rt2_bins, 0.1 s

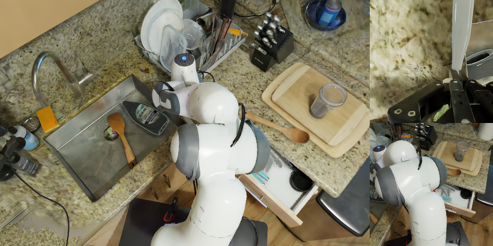R 588 160 24, 0 6 -100, -68 73 4, 6. Camera 1 32 1081, 44 8 -90, 18 -98 0

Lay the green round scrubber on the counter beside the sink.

0 127 128 128 128 128 128 255
